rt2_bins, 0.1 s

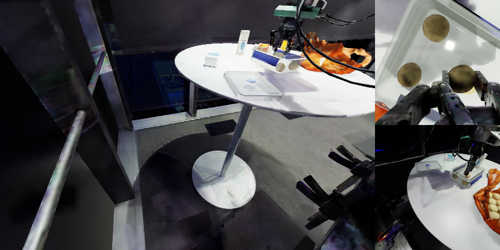R 681 -234 54, 0 -1 -100, 95 32 0, 38. Camera 300 522 226, 63 -44 -64, -54 -84 4

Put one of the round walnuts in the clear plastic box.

0 128 128 128 128 128 128 255
